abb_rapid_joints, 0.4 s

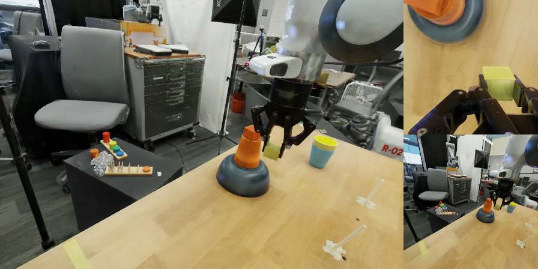R joints -25 26 26 -112 -17 134 -96, 616 -9 188, 0 -1 -100, -96 -28 0, 34. Camera 421 425 435, 63 -63 -46, -67 -74 10
MoveAbsJ [-25.1,25.5,25.9,-112.0,-16.5,134.2,-96.0], vmax, fine, tool0;
g_MoveTo 34.1;

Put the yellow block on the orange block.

MoveAbsJ [-24.9,33.5,24.9,-91.4,-16.4,121.3,-101.0], vmax, fine, tool0;
g_MoveTo 0.1;
